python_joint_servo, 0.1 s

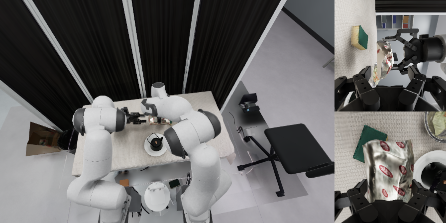R joints 34 21 -12 -117 10 132 59, 523 -18 119, -10 1 -99, -99 -5 10, 80. L joints -11 43 23 -117 -90 73 24, 513 89 127, 0 -100 0, 0 0 100, 72. Camera -81 -47 1133, 55 -3 -84, -2 -100 2
right.servo_j([0.597, 0.373, -0.206, -2.043, 0.167, 2.308, 1.026])
right.gripper.move(0.080)
left.servo_j([-0.191, 0.756, 0.408, -2.048, -1.568, 1.273, 0.416])
left.gripper.move(0.072)

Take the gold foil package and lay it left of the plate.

right.servo_j([0.609, 0.354, -0.214, -2.038, 0.151, 2.277, 1.062])
